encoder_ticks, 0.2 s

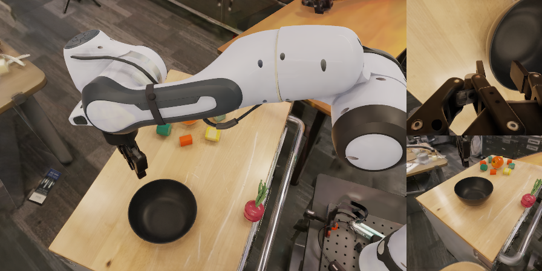R joints -6 37 13 -71 0 96 -54, 670 71 126, -21 12 -97, -84 49 24, 38. Camera 371 396 817, 22 -56 -80, -93 -36 0
1976,2473,2200,1236,2053,3139,1428,38

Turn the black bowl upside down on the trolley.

1975,2471,2201,1228,2053,3146,1424,38
